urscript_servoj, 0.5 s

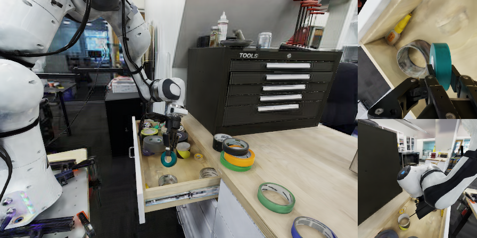R joints 32 33 -16 -119 -11 126 76, 468 74 -38, -30 -40 -87, 70 53 -48, 21. Camera 180 -539 388, 44 82 -36, 88 -47 2
servoj([0.5561, 0.5753, -0.2714, -2.0714, -0.1978, 2.2068, 1.3297])
rq_move(191)

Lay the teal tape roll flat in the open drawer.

servoj([0.6287, 0.7825, -0.2436, -1.8436, -0.3800, 2.0084, 1.1313])
rq_move(253)
